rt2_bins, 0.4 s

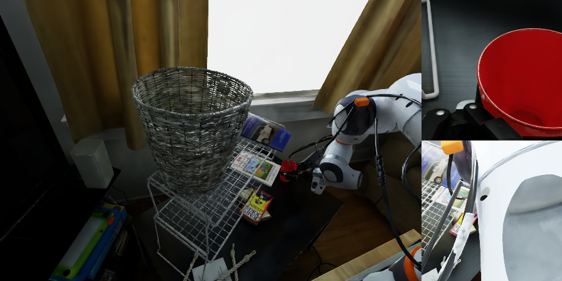R 608 -237 73, 80 31 -52, 35 -93 -2, 69. Camera 24 455 868, 73 -31 -61, -35 -94 5

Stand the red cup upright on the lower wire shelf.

0 97 145 142 128 128 136 173
